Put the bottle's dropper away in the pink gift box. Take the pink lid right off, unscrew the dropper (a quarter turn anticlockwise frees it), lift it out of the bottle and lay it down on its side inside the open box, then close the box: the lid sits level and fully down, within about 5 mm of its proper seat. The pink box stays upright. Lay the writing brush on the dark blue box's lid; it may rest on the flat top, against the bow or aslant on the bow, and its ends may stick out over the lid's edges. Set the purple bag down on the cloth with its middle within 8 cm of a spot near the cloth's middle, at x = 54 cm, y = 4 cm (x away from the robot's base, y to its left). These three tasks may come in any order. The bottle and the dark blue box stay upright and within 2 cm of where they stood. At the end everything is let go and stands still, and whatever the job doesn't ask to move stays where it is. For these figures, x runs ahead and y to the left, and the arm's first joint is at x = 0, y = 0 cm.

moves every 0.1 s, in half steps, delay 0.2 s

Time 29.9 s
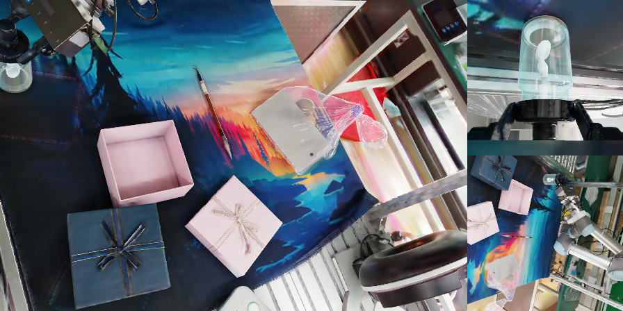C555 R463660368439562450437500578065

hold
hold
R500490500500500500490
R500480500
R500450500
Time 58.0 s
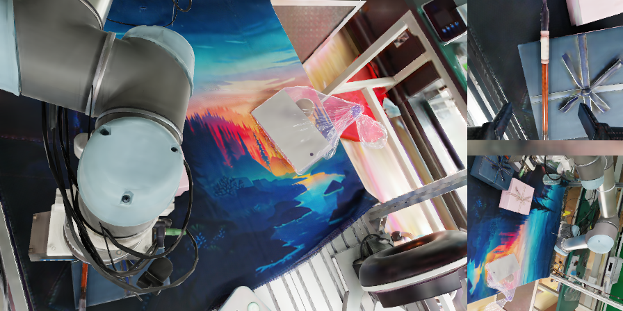C555 R511661282500600501400500490075

R516498501500496500500
R563494506502486501500
R632488517503472502500
R698480534505456503500
R749476558507442504500
R784472588508432505500
R690482565504454505500
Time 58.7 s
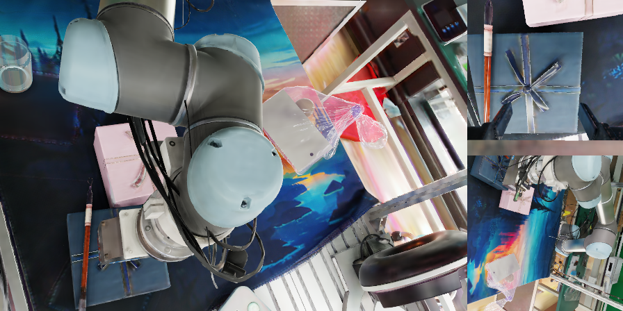C555 R542658288498600503406499466075

R698480589506450506500
R728474623507440507500
R704476612506448506500
R688480628506448506500
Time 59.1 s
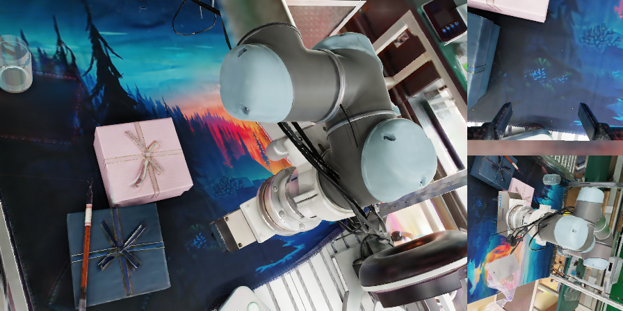C555 R585653305492600506424498435075

R697474663506440506500
R676474644504446505500
R648480647504452505500
R644474666504448508500
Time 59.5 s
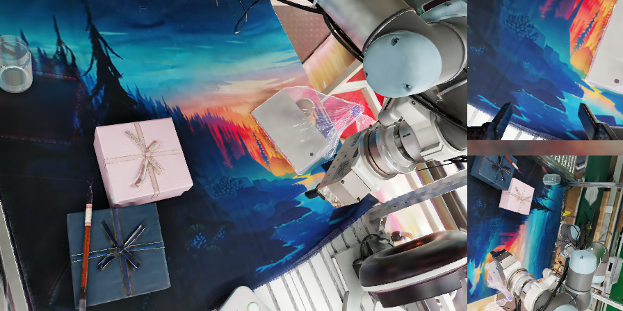C555 R621649332487599505452499412075

R677468719506434509500
R632476689504444508500
R593482647503458507500
R554490593502474504500
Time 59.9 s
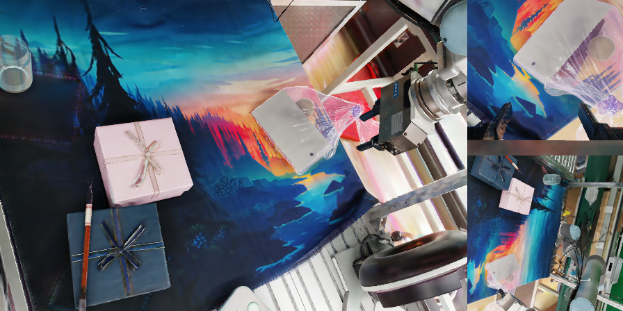C555 R646644364481598503484500401075

R523494541501488503500
R503500509
hold
hold
